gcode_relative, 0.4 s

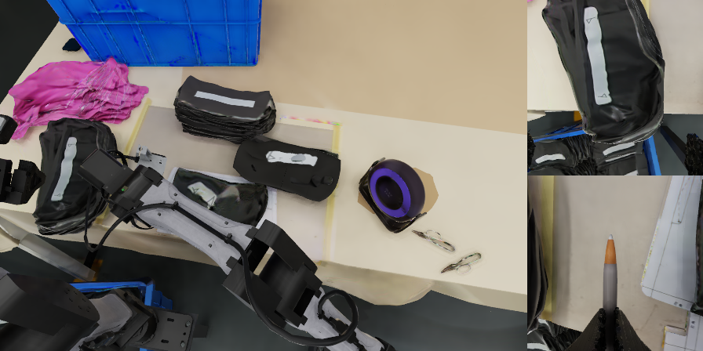R 251 295 74, 30 37 -88, 5 -93 -37, 7. L 200 447 248, 45 10 -89, -1 -99 -12, 93. Camera 23 -20 752, 43 7 -90, 16 -99 0

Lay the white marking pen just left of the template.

T1 G91 G1 X1.1 Y12.8 Z-27.7 A-1.6 B0.4 C-0.9 S0.0
T2 G91 G1 X0.0 Y0.0 Z0.0 A0.0 B0.0 C0.0 S94.0
